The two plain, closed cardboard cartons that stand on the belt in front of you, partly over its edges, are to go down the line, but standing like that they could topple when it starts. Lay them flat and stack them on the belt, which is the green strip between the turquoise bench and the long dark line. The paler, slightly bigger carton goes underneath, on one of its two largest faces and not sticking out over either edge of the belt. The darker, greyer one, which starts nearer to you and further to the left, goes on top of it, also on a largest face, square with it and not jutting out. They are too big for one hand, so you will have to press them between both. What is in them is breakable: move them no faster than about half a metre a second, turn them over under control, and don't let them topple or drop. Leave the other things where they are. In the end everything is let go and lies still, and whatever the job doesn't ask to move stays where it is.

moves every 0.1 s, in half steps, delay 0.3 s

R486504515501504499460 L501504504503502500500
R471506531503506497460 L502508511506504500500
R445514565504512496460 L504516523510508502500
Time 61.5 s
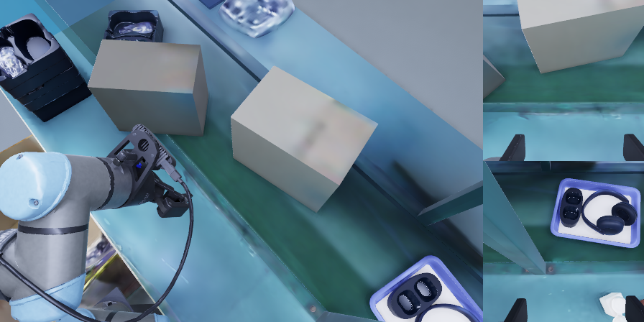C567 R557658204536588531568498426087 L467657305535587533567501426087

R430518583507516496460 L505520530513510502500
R418526610509518498460 L509528537515512502500
R418528618511520501460 L511532543518514503500
R425534633512518505469 L515538551521516506500
R432538635514518507483 L516542555522518507500
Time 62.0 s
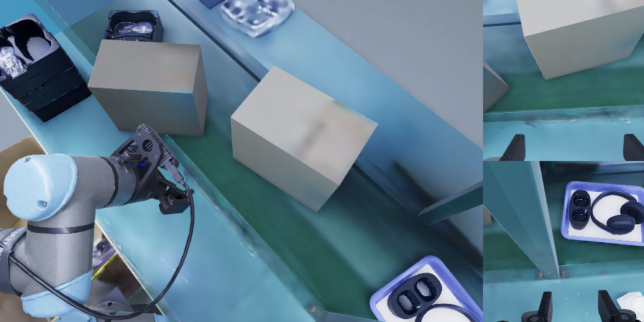C567 R545661219541586531560500420031 L468660310536585538563508422087

R452544642518518511495 L517548562527520506500
R464546644520520514500 L519552566529522506500
R495552646525522516500 L521558575534526505500
R515556644526522517500 L522562582537528505500
R550558635532524515500 L520566589540532502500
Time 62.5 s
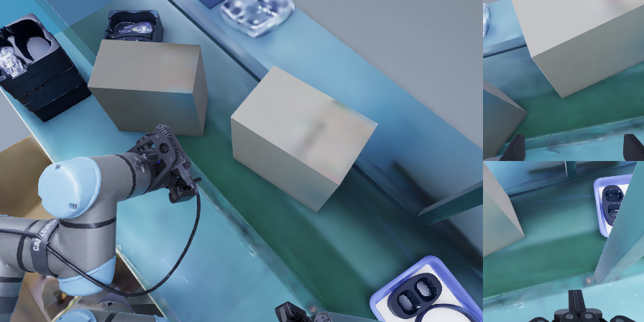C567 R531669250540585536548514413000 L472669323539578549550526418087

R567558627535524515500 L520566592540532502500
R588554615536526511500 L517566592538532504500
R593552608536526508500 L516564590537530505500
R579540580528520505500 L510550569528522505500
R559530557521514503500 L507536550521516503500
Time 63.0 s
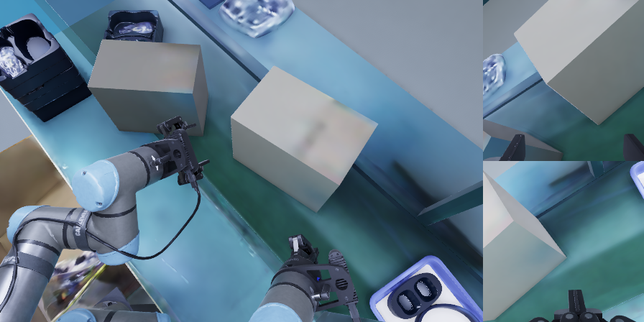C567 R544683283539577550526543414000 L477685345551561560527555421087

R529514527510506502500 L504518523508508501500
R512506513506504500500 L502510511
hold
hold
hold
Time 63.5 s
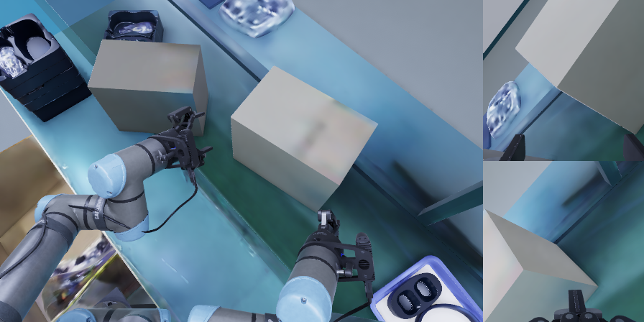C567 R553688292542572556518554418000 L478691353557555562519564425087

hold
R517508517506502500500 L502508514507504502500
R535516533514506501500 L504518526513506502500
R568532565527512503500 L509536553524514506500
R587540586535516504500 L514548567528518507500
R600554607542516505500 L521560581535524509500
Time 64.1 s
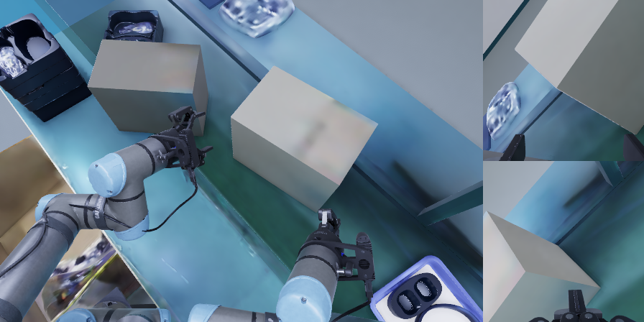C567 R556689295543569558517557419000 L478692356557553563517567428087

R597558609546514507500 L526562581535524509500
R587568610550506514500 L538570579540528510500
R578574610550500520500 L546572579543530507500
R551582594546490528500 L560574567545536503500
R531582577545484533500 L567572558543540500500
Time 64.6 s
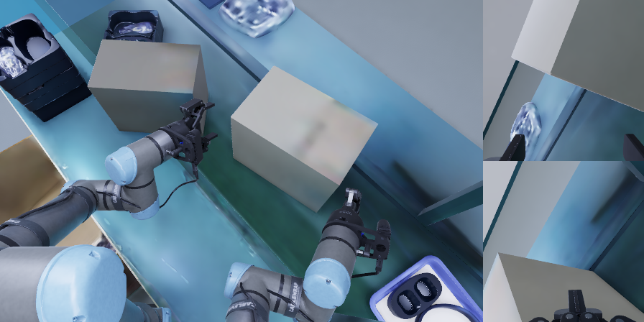C567 R576700317547550573506581441000 L483704373565540564501584446087

R499580544536476538500 L575566540540546497500
R483574526530472540500 L577560533536548492500
R470554508518476532500 L568540523525538492500
R467536505511484522500 L556526518516528494500
R471514507505494509500 L538510501506512498500
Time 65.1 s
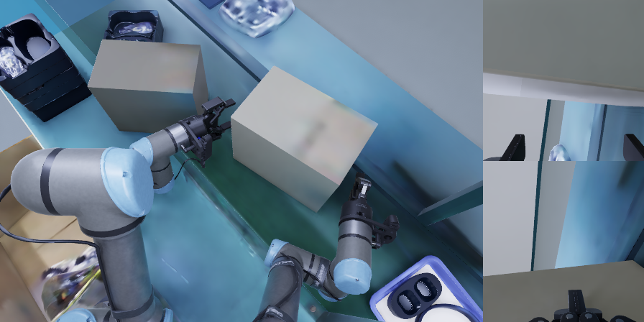C567 R581718333524533591488594469000 L498719385584520550490597479087

R475506511 L529508493503506500500
R479502516 L521502484
R482502513 L518500487
R487502509 L512498489
R487502506 L510498491
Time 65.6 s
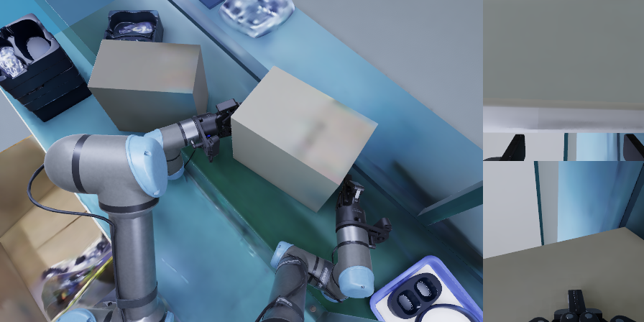C567 R575722335515529594481595474000 L507723386590514541490599487087

R487502506 L508498491
R487502506 L508498491
R487502506 L508498491
R487502506 L509498492
R487502506 L509498492
R487502506 L509498492
R488502505 L508498491
R488502505 L508498491
R487502506 L508498491
R487502506 L508498491
R487502506 L508498491
R488494505499496501500 L508490491
R490484504 L508480491
R491472502491496505500 L509470489493502504500
R496462501488496508500 L511466485488502508500
R497460497481496514500 L514466480479502513500
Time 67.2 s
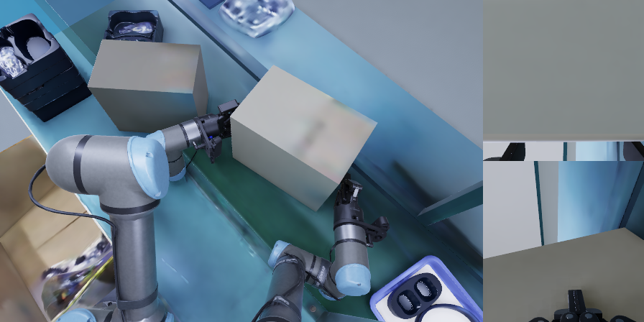C567 R575721335516531594480594472000 L508721386590515542490598486087

R499462496476496518500 L516470478476502516500
R495460491470498524500 L514470474470502521500
R492460488467498526500 L513468472467504523500
R488460484466502528500 L512466471464506526500
R484460482464502526500 L510466472463508525500
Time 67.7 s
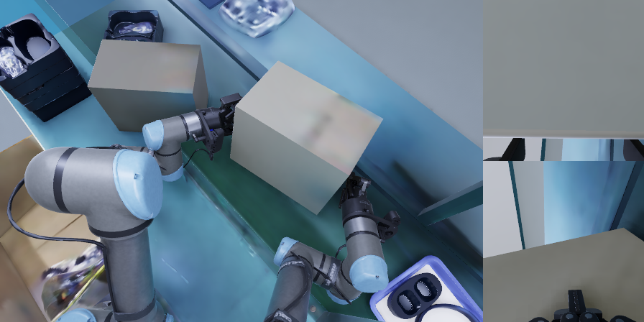C567 R576715334511547588471586458000 L509716384587531538480593471087

R479464479466504525500 L507468475464508526500
R476468476467504526500 L507470475466510525500
R473476473469506528500 L507478475466510525500
R472480471467506529500 L507484475466512525500
R474488470467506529500 L507494475467510526500
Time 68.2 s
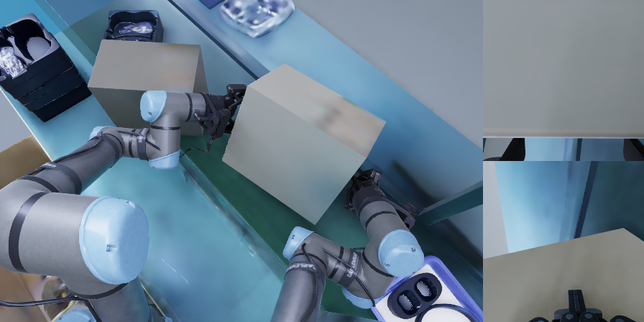C567 R574709328502571570453563438000 L508710380579557522460575447087

R475492472467506529500 L507500475467510526500
R478502472468506531500 L509510474466510528500
R478506472468508531500 L509516474466510528500
R478520472470508532500 L509528474466510530500
R479526473470508532500 L507532475467508529500
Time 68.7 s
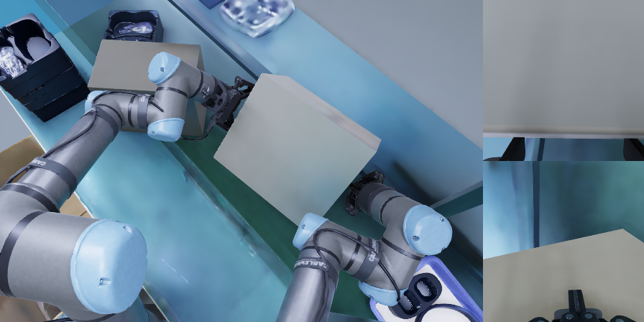C567 R571707320488586549438532428000 L508709376565576499443549434087

R479534473470506532500 L507540475467508529500
R479538473470506532500 L507546475467508529500
R476548473470508532500 L507554475467510529500
R477552475471508534500 L507558475468510531500
R479554476475508530500 L506558476471508528500
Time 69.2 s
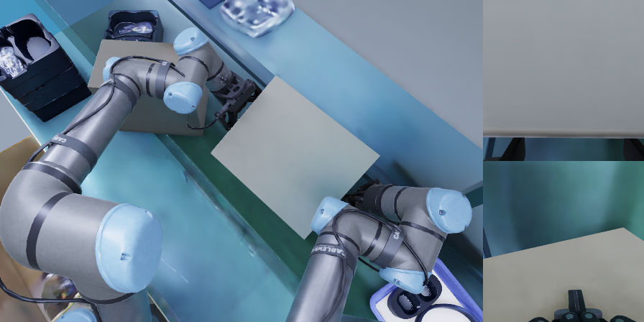C567 R568714312469591527430498429000 L508716371545586475431515429087

R481552479478506527500 L507556478474506525500
R485544489486504518500 L508548482482504516500
R490534495492502512500 L509540486490502509500
R493522504500500506500 L508530491
R494518505 L509524492
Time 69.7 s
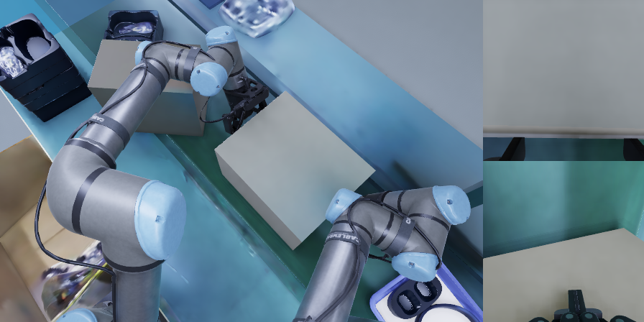C567 R564727306452587511429469437000 L508729368525586455427486433087

R499510501 L503514497
R503506495 L497508503
R500500500 L500500500500500500500
R500500500500500500500 L500500500
hold
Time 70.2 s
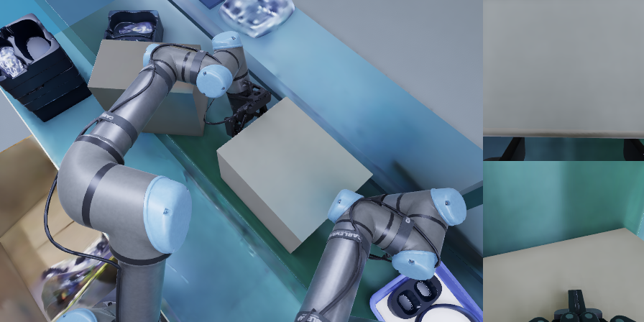C567 R565730305450586511430467437000 L508733368523586454427484434087

hold
hold
hold
hold
hold
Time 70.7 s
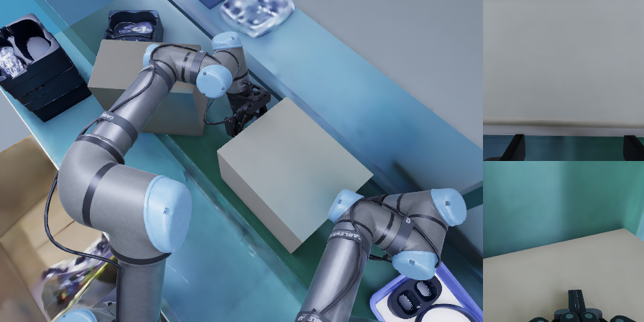C567 R565730305450586511430467437000 L508733368523586454427484434087

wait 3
R509500489 L491500511
R520500477 L480500523
R528478465500498497500 L470498532503500500500
R529456461501496492500 L464498532505498503500
R516412467502492485500 L456486523517498504500
R507386475504488478500 L448474517525496507500
R488364492510482475500 L427448490541494507500
R477360507516478475500 L411430472549490507500
R457384538525476480500 L393418448558488499500
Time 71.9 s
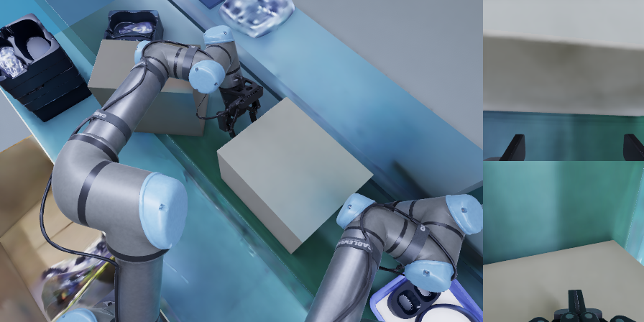C567 R569718297456589509430473434000 L499730373522590462428489432087

R442410562532476485500 L389420446557488495500
R420450594538476488500 L377440454552488486500
R408468610537478491500 L374456470546488483500
R403488623536478492500 L373482492540488478500
R406492623533480492500 L378494501532490479500
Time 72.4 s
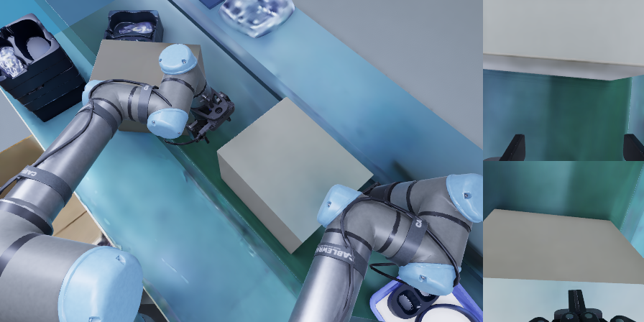C567 R559694307468592521441498419000 L477714363524597503434519427087

R404502624527482492500 L377506512527492479500
R404508624525484492500 L377510515524492479500
R404510624523484490500 L378516519522492480500
R407508625522484489500 L377520518521492481500
R406512626518484487500 L377522518519494483500
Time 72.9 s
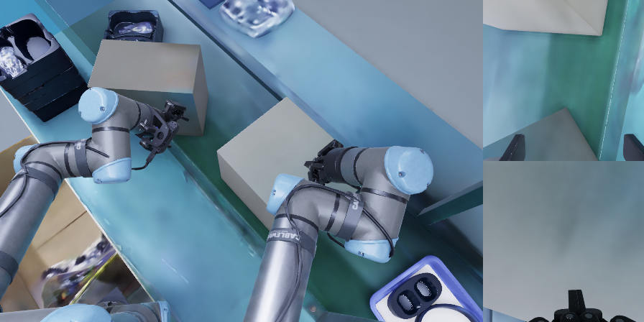C567 R536692335469587538454522414000 L449713363538587530446548431087

R407514625518486487500 L374522518518494481500
R406518626516486485500 L374522518518494481500
R406518623516486485500 L373522516518492481500
R406524623514486485500 L374520515518492481500
R407528622513486488500 L374518515518492481500
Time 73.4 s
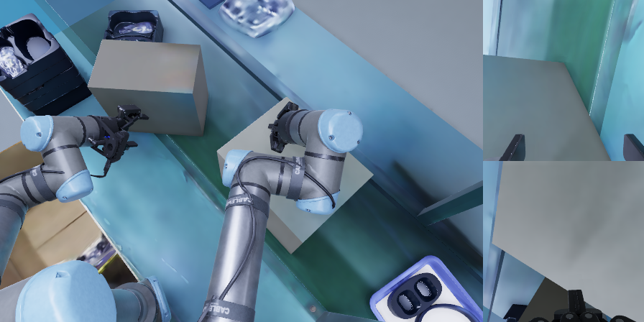C567 R515694362472583548468539414000 L421717367549575545458565437087

R408534619511486488500 L380516518519492483500
R408538616511486488500 L383514521521492481500
R426536589508488491500 L408510523519494486500
R445532565505492493500 L431506521513494488500
R474522531 L468504512507496496500
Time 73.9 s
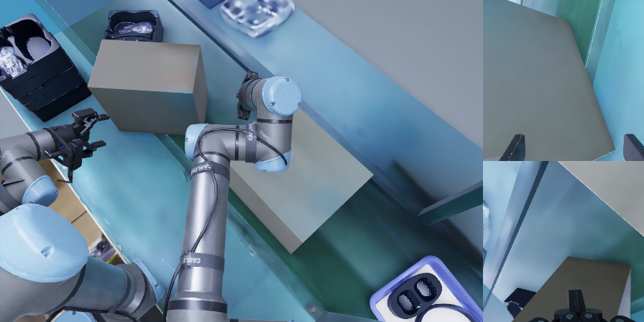C567 R493700390475581553482550416000 L394721371555560559472579446087

R489512515 L484502506
R501506501
R503504500
R503506500
R503506500
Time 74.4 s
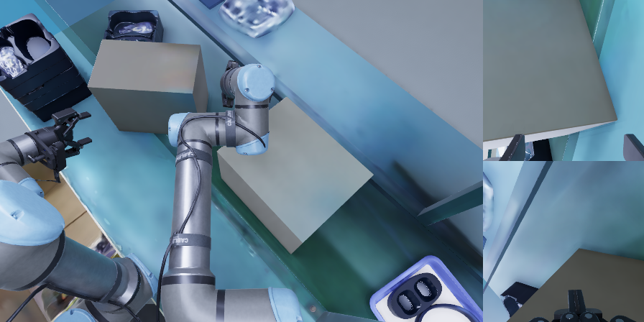C567 R486703398475580554487553416000 L385721373556553564477584450087

R501504501
R501504501
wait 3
R486508515501498499500 L487502509504500496500
R473518529501494499500 L472502520509498492500
R445548549503488500500 L461506561521494484500
R427570556501484501500 L460508597528490480500
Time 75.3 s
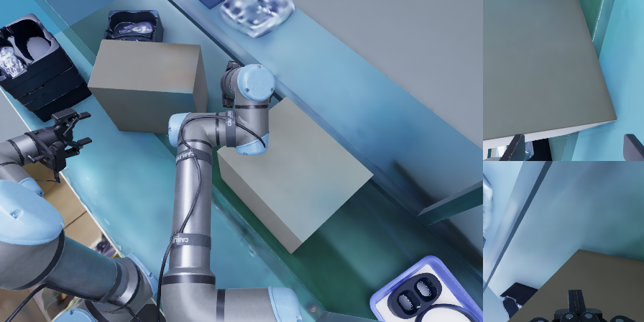C567 R486704398475580554487553416000 L385721374556553564478584451087

R431580537501484507500 L492512633528490478500
R450574512498486510500 L522514643525492480500
R471560488498490513500 L548516633516494485500
R483552483496494511500 L551518615513496488500
R485536484498496507500 L549512580506498492500
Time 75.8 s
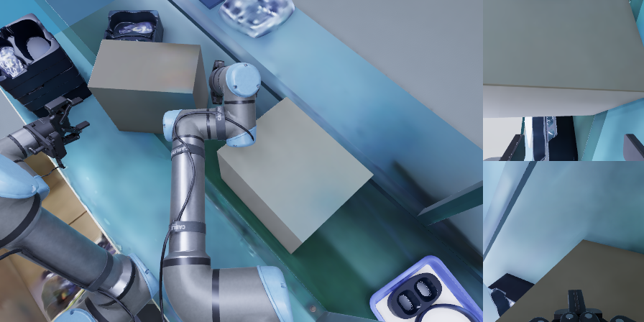C567 R474717407467579552494553416000 L380723396557532575492594467087

R482516489 L541508552504500496500
R478502496 L530504522
R472498498 L526502509
R473492503 L523502499
R474492501 L523502499
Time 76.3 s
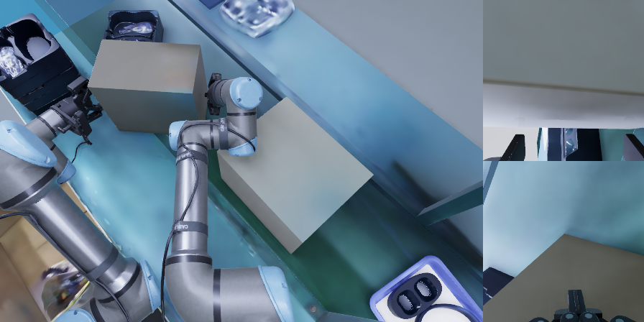C567 R470727404462578550494552415000 L389725413558523578498596473087

R480492502 L514500498
R482494500 L511500498
R482492500 L509500498
R482492500 L509500498
R482492500 L509500498
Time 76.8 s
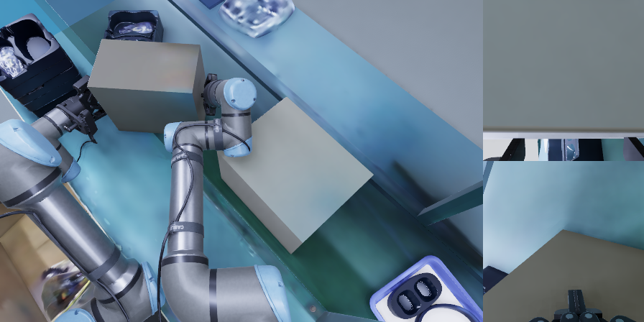C567 R468727405463578550494552415000 L392726413557524579498596473087

R482494497 L509500498
R482494497 L509500498
R482494497 L509500498
R482492500 L509500498
R482492500 L509500498
R482492500 L509500498
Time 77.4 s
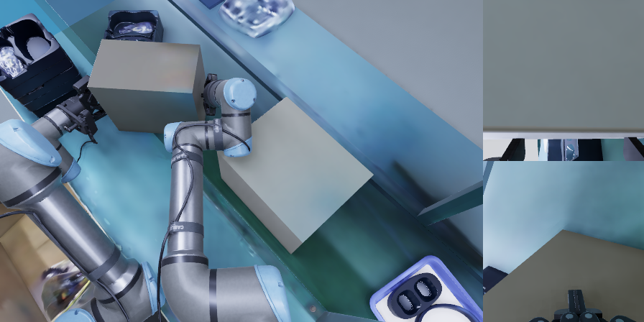C567 R468727405463578550494552415000 L392726413557524579498596473087

R482494497 L510500499
R482494497 L510500499
R483486499 L509492498499500499500
R483476499 L507484499497500500500
R483460499 L507468499492502499500
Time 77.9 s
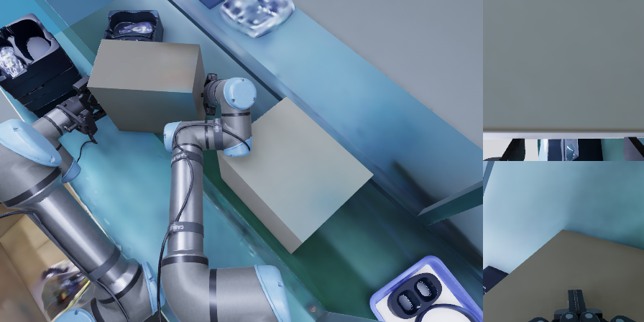C567 R468727405463578550494552415000 L392726413557524579498596473087

R483450499 L507458499487502501500
R484448500 L509460498484502500500
R484458500 L509470498487500501500
R483474499 L509484498493502501500
R485482498 L509490498
